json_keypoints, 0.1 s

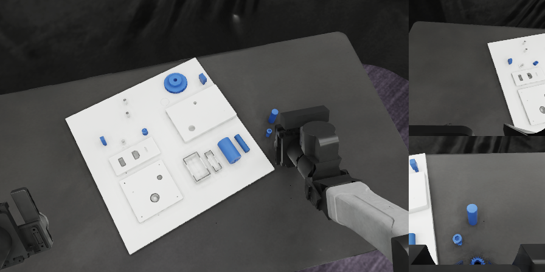R 415 -287 20, 81 -8 -58, -9 -100 0, 35. L 334 255 207, 71 1 -70, 2 -100 1, 73. Camera 159 -2 780, 40 -13 -91, -29 -96 1
{"right": {"points": [318.3, -277.9, 89.7, 418.0, -259.4, 19.8, 412.9, -314.5, 20.0]}, "left": {"points": [248.9, 254.3, 291.4, 335.2, 208.6, 207.5, 333.1, 301.7, 206.3]}}

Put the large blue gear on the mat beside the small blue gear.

{"right": {"points": [318.9, -279.1, 112.2, 419.2, -261.1, 43.1, 413.9, -316.2, 43.3]}, "left": {"points": [249.0, 254.3, 291.3, 335.2, 208.6, 207.3, 333.0, 301.7, 206.0]}}
